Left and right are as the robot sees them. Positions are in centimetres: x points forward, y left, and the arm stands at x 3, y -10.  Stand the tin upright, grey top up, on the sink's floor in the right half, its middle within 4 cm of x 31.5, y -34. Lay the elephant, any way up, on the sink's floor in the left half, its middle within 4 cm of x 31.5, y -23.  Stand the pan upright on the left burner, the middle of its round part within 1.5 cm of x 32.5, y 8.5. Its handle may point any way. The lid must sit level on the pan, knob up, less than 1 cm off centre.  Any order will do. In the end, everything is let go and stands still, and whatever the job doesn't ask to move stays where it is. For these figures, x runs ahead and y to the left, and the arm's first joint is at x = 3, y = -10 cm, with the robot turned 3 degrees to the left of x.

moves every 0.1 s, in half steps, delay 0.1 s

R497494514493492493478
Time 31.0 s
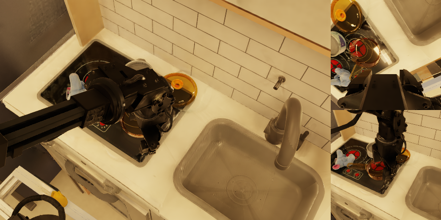C561 R489630311488599511469486594051

R492494525485484485478
R480494562486458483488
R469494591489434485500
R461504616491416493500
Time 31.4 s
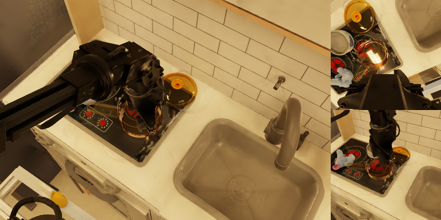C561 R488626320498600506452494588029

R458512627492404499500
R462522622492412499500
R465528614494422499500
R474546581494452501500
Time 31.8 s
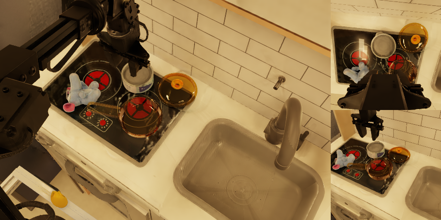C561 R481626345500600504410498543029

R483564552492478501500
R489562515492490501500
R491556491496494500500
R493536487496496500500
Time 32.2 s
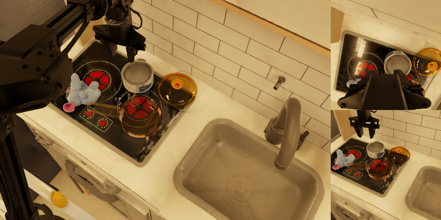C561 R479633354500600504404499528029

R495520488492498501500
R495512494
R496512496
R496514496
R495514494
R498512496
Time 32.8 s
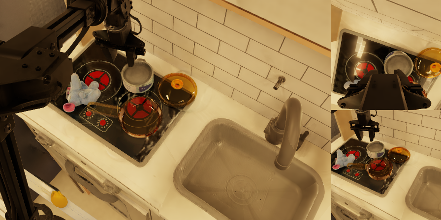C561 R478636354500600503404499528029

R498506498
R500504498
hold
hold
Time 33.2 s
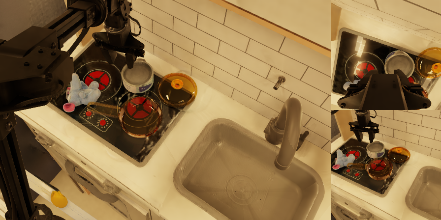C561 R478637353499600502404499527029

R502512498
R502522498
R500530498
R502534498
R502532496
